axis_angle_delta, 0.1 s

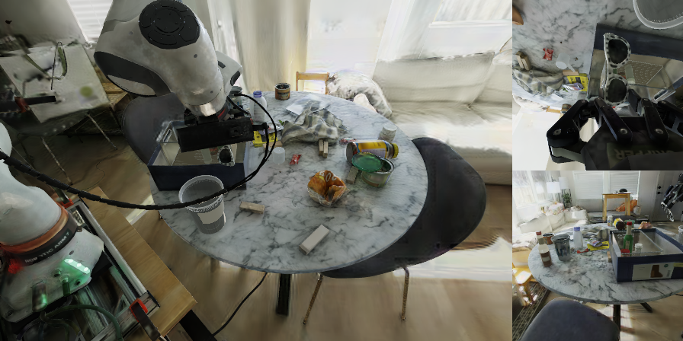R 438 -133 244, 42 39 -82, -74 67 -6, 43. Camera 125 -572 576, 52 52 -68, 67 -74 -6

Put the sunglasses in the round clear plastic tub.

position: -2.6 -1.1 2.3; rotation: 0.72 -0.69 -0.07 6.6; gripper: 0.2
